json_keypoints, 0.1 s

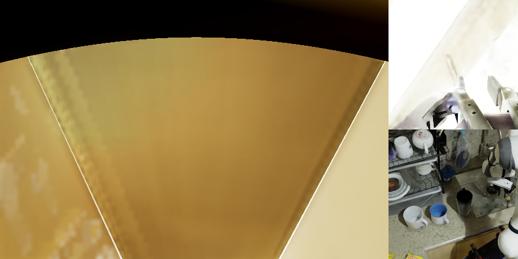R 368 -268 194, -17 4 -99, 92 38 -14, 35. Camera 531 805 1510, -12 -76 -64, -99 15 0
{"arm": {"points": [388.3, -273.2, 312.1, 343.3, -278.1, 197.7, 393.5, -257.5, 190.2]}}

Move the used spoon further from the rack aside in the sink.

{"arm": {"points": [397.2, -308.2, 281.0, 351.1, -312.2, 166.9, 399.5, -287.5, 159.7]}}
